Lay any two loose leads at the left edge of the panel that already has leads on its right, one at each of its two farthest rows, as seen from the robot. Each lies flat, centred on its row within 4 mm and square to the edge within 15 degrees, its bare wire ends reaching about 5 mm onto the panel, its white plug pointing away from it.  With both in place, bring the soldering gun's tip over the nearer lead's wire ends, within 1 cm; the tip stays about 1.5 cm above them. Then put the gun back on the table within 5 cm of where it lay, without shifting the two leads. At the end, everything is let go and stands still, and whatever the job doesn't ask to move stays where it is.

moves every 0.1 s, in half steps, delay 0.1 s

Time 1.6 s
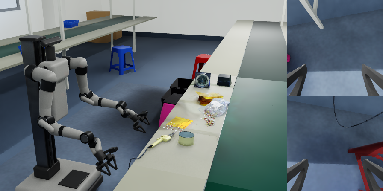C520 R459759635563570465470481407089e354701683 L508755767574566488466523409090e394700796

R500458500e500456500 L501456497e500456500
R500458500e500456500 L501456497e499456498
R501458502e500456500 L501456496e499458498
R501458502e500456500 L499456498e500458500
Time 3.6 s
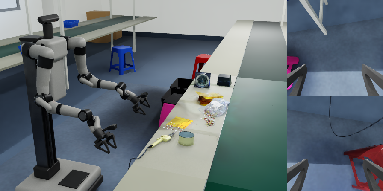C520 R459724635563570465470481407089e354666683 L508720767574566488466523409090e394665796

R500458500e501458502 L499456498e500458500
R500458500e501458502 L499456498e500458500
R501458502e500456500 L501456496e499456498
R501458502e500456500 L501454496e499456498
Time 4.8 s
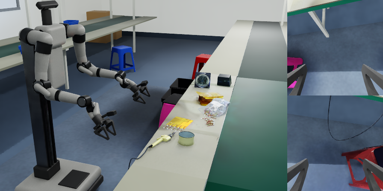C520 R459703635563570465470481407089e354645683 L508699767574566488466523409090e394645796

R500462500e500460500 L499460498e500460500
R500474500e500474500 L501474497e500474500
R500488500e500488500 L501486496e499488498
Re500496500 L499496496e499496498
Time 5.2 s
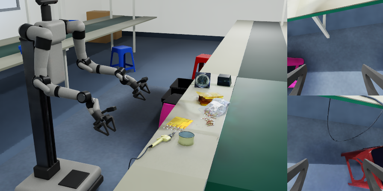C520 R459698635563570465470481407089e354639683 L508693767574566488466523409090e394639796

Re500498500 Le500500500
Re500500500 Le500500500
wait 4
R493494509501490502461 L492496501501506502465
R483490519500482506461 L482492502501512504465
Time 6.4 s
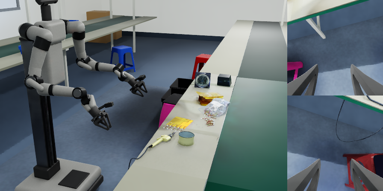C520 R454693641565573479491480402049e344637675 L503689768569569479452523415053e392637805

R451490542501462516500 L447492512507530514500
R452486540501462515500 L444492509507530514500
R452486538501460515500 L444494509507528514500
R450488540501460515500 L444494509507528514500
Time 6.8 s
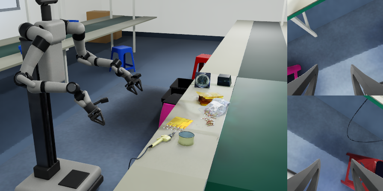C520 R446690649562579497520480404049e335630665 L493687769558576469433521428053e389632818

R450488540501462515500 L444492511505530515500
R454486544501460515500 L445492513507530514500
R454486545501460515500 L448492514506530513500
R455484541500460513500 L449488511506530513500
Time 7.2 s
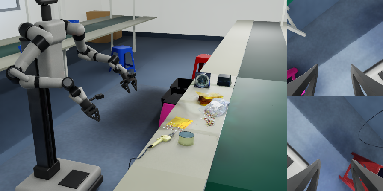C520 R437687657552585512546484413049e329620656 L482686770542582462418516445053e389625829

R456482543502460512500 L449488511506530513500
R451484542501460515500 L448486508505530513500
R452484544501460515500 L448488509506530511500
R457484540500462513500 L450490509506528511500
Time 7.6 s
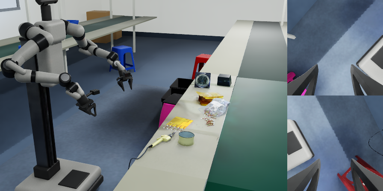C520 R428684665539588525569490429049e327609649 L472683772527587458408511463053e389616837

R472488524501476508500 L466494505503518509500
R481488517500480506500e509460482 L472494505503514508500
R479488520500478506500e511458483 L471492502502516506500
R480484515500480506500 L471492502502516506500
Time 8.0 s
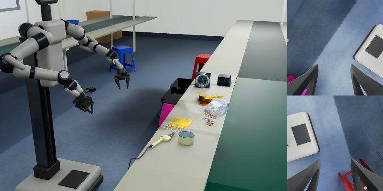C520 R422682671528590533582496442049e327602646 L466682773517589457403506476053e390610841

R486484513499484504500 L475494502503514508500
R493490509499488503500 L483496500501508504500e511474507
R491494511501490502500 L487496498501506502500
R489494510501490504500 L489496499501508502500
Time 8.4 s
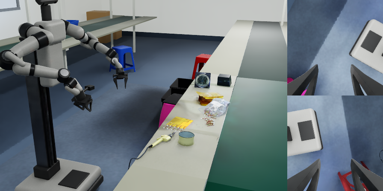C520 R419680673522591535587498450049e328598644 L462681774510590458402503483053e391605843

R487492513501488504500e510474492 L487494498501508504500
R490490514499488503500e512472492 L485494499501508504500
R493488505498488501500 L485496499499508504500
R499490498498492501500 L489496499499506503500
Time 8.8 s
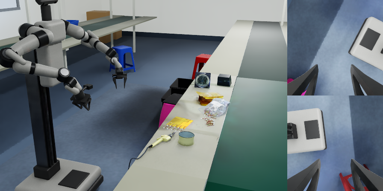C520 R416680677517591538590501457049e329595643 L460681774507591458401502487053e392603844

R499494498 L494498500e507484502
R502496499 L495500498e507488502
hold
L504496499
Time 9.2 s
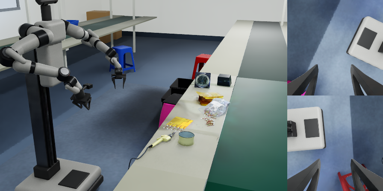C520 R416679676516591537591501459049e330593643 L458681774504590458401500489053e392601845

L502496499
hold
hold
hold
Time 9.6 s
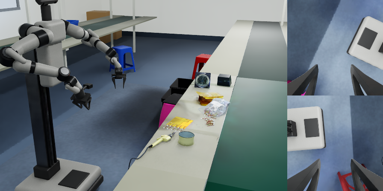C520 R416679676516591537591501459049e330593642 L458681774505590458401500489053e393601844

B505501498
B510502496
B514503496
B518503496
B519504495
B519504495
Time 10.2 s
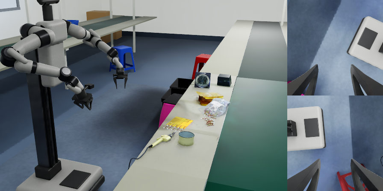C520 R419679675516591537591501459049e332593642 L462681773505590458401500490053e396600844

B519505495
B519505495
B519505495
B519504496
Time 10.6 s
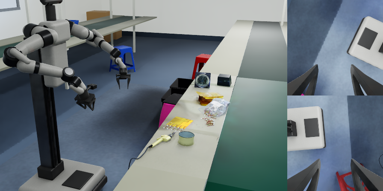C520 R423679674516591537591501458049e336593641 L467681771504590458400500491053e402600842

B519504496
B518504495
B518505495
B518505495
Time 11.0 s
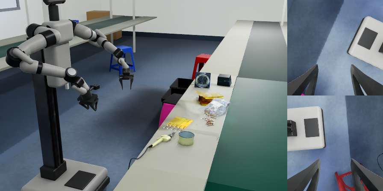C520 R427679672517591537590501457049e340593640 L472681769504590457400500492053e408600841

B519505495
B519505496
B519504496
B519504495
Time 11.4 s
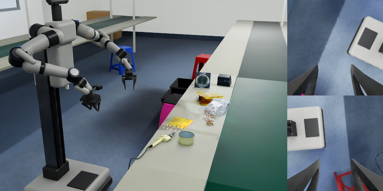C520 R431679671517591537590501456049e344593640 L477681767503590457400500493053e414600840

B519504495
B519505495
B519505495
B518505496
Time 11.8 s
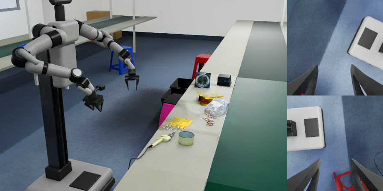C520 R436679669518591536589501455049e347593639 L482681764503590457400500494053e420600838

B518505495
B518504496
B519504495
B519504495
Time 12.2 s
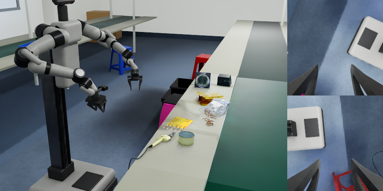C520 R440679667518591536589501454049e351593638 L487681762503590457400500495053e425600837

B519505495
B519505495
B519505496
B518505496
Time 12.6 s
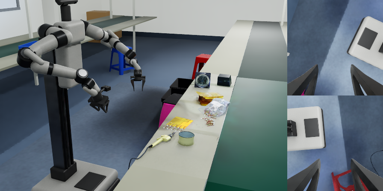C520 R444679666518591536588501453049e355593638 L492681760502590457400500496053e431600835

B518504496
B518504495
B519504495
B519505495
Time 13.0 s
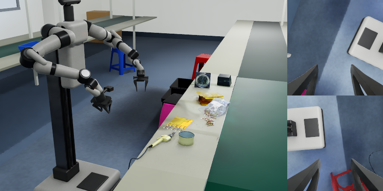C520 R448679664519591536588501452049e359593637 L497681758502590457400500497053e437600834

B519505495
B519505495
B519505495
B519504495
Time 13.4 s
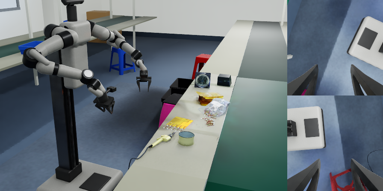C520 R452679662519591536587501451049e363593636 L502681756501590457400500498053e443600832

B519504496
B518504496
B518505495
B518505495
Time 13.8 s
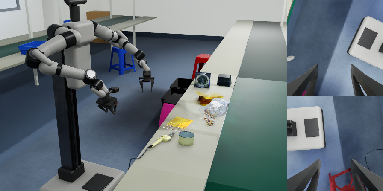C520 R456679660519591535587501451049e366593635 L507681753501590457400500499053e449600830

B518505495
B519505495
B519505496
B519505496
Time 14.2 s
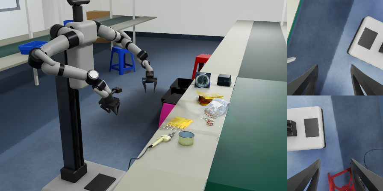C520 R460679658520591535586501450049e370593634 L512681751500590457400500500053e454600828

B519504496
B519504495
B518504495
B518505495
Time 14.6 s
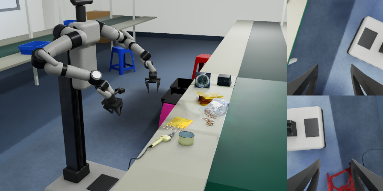C520 R464679656520591535586501449049e374593633 L517681748500590457400500501053e460600826

B518505495
B519505495
B519505496
B519504496
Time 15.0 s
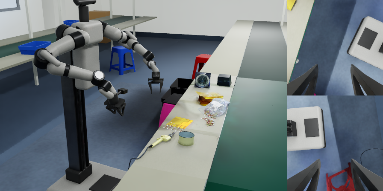C520 R468679655520591535585501448049e378593632 L522681746499590457400500502053e466600825

B519504495
B519504495
B518505495
B518505495
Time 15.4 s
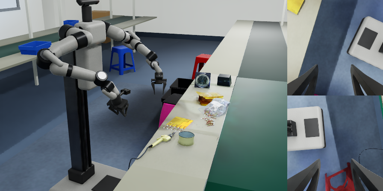C520 R472679652521591535585501447049e381593631 L527681743499590457400500503053e471600822

B518505495
B518505496
B519505496
B519504496
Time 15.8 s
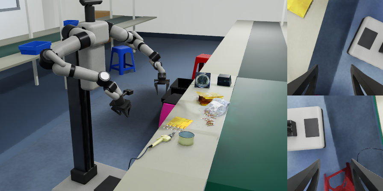C520 R476679651521591534584501446049e385593630 L532681741499590457400500504053e477600821

B519504495
B519504495
B519505495
B518505495
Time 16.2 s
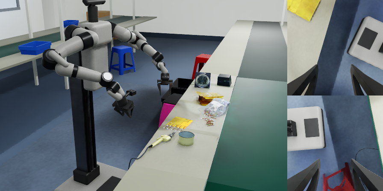C520 R480679648522591534584501445049e389593629 L536681738498590457400500505053e483600818

B518505495
B518505496
B518504496
B519504495
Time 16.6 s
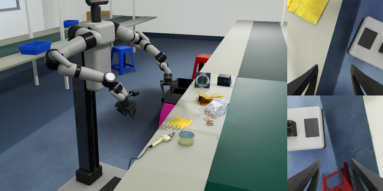C520 R483679647522591534583501444049e392593628 L541681736498590457400500506053e488600816

B519504495
B519505495
B519505495
B519505496
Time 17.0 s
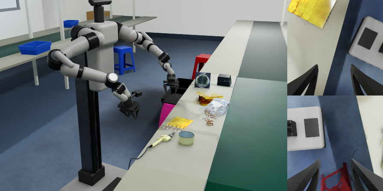C520 R487679644522591534583501444049e396593626 L546681733497590457400500507053e494600814

B518504496
B518504495
B518504495
B518504495
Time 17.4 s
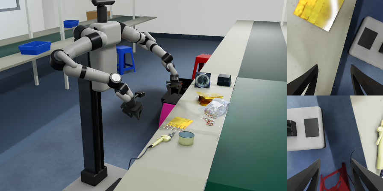C520 R491679642523591534582501443049e400593625 L551681730497590457400500508053e499600812

B519505495
B519505496
B519505496
B519504495
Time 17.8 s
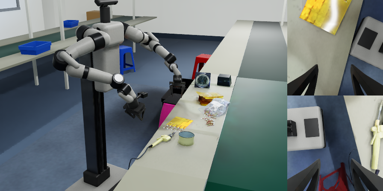C520 R495679640523591533581501442049e403593624 L556681727496590457400500509053e505600810

B518504495
B518504495
B518504495
B519504496
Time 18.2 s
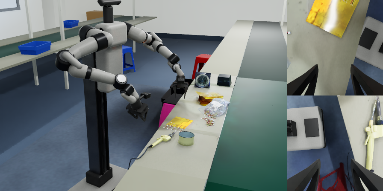C520 R499679638523591533581501441049e407593623 L560681725496590457401500510053e511600807

B519504496
B519504495
B519504495
B519504495
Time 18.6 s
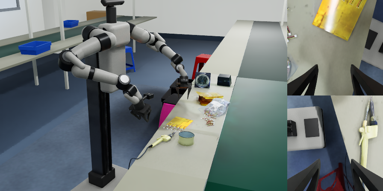C520 R503679636524591533580501440049e411593621 L565681722496590458401500511053e516600805

B519504495
B519504496
B518503496
B518503496
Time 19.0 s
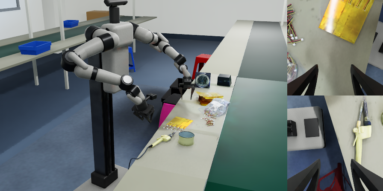C520 R507679633524591533580501439049e415593620 L570681719495590458401500512053e522600803

B518503495
B519503495
B519503495
B519503495
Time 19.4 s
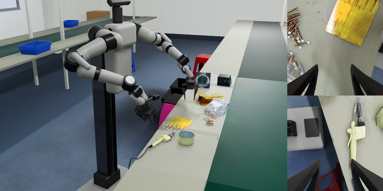C520 R510679631524591532579501439049e418593619 L574681716495590458401500513053e527600801

B519503495
B519502495
B519502496
B519502496
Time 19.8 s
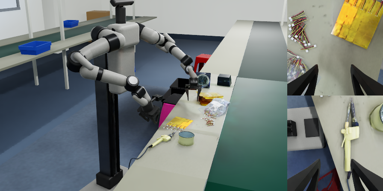C520 R514679629525591532578501438049e422593618 L579681713494590458401500514053e533600798

B519502496
B519503495
B519503495
B519503495
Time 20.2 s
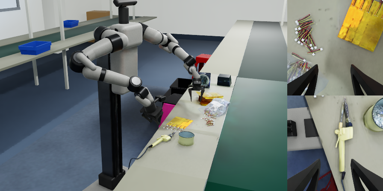C520 R518679627525591532578501437049e425593616 L583681710494590458401500515053e538600795

B519502495
B514501497
B509500498
hold
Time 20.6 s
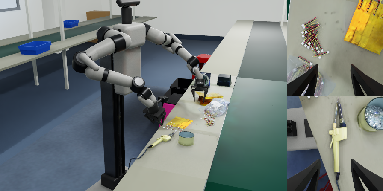C520 R521679624525591532577501436049e429593615 L588681707494590458401500516053e543600793

hold
hold
hold
L507504493503508498461
L513510484508518494461
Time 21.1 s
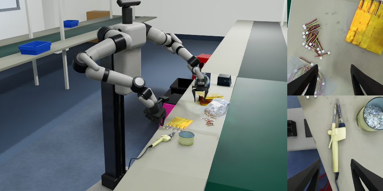C520 R521679624525591532577501436049e429593614 L588681707493591459402501518046e544601792

L522512468509526492476
L532510459509532489500
L534512455511534488500
L533512453511534488500
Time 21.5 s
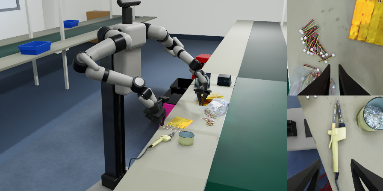C520 R521679624525591532577501436049e429593614 L591686703492595469407504537013e547605786

L529514454511534488500
L528516456511534488500
L527516455512536489500
L527516455514536488500
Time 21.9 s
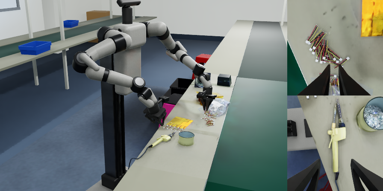C520 R521679624525591532577501436049e429593614 L597691696494598480420507559014e551610775

L526516453514536488500
L524516454512534489500
L524518457513534491500
L523516460513532491500
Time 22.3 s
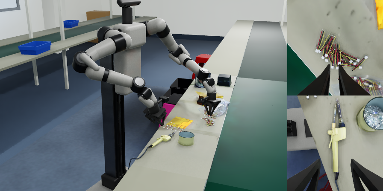C520 R521679624525591532577501436049e429593614 L602695689498600492437505578014e554613764

L515508468507522493500
L510506472505518494500
L510510479508520494500
L507510478507518495500
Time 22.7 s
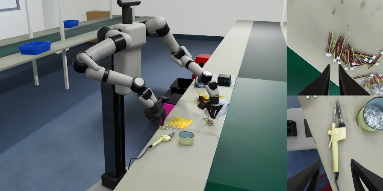C520 R521679624525591532577501436049e429593614 L606698684503600499451503587014e556613755

L505504479505514497500
L505504487503508498500
L502510489
L500512490
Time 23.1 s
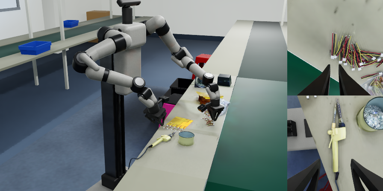C520 R521679624525591532577501436049e429593614 L607700682504600502458500591014e557614750

L500512490500504500500
L500508490
L502502492
L502498492
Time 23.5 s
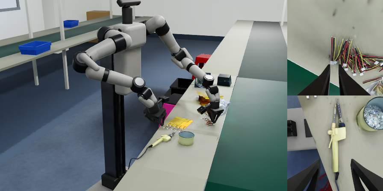C520 R521679624525591532577501436049e429593614 L606703681504600503459499591014e557614748

L501498494
L501498494
L501498494
L502498496
hold
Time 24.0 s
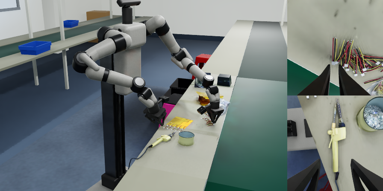C520 R521679624525591532577501436049e429593614 L607703681504600503460499592014e557614748

hold
hold
L498504497
L494508495
L495508496
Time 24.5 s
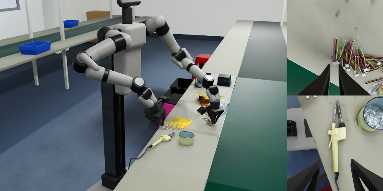C520 R521679624525591532577501436049e429593614 L607703680505600503460499592014e557615747

L497508499
L497508502
L498506501
L498506501
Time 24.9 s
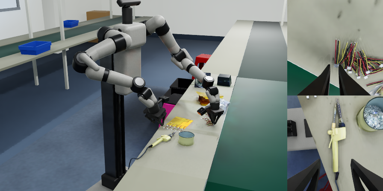C520 R521679624525591532577501436049e429593614 L607704680505600502460500592014e557615746

L498506501
L500504500
L500504500
hold
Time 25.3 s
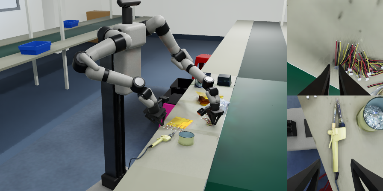C520 R521679624525591532577501436049e429593614 L607705680505600502460500592014e557615746

L498502501
L498504501
L498504501
L498504501
hold
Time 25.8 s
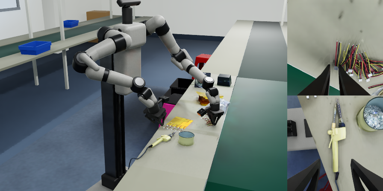C520 R521679624525591532577501436049e429593614 L607706680505600502460500592014e557615745

L498504501
L498506501
L498504501
L500500500
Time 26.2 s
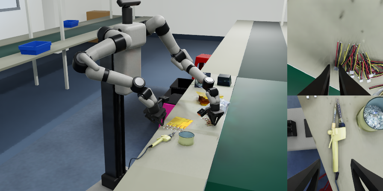C520 R521679624525591532577501436049e429593614 L607706679505600502460500592014e556615745

hold
hold
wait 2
L498502501500500500486
L498500501500500500486
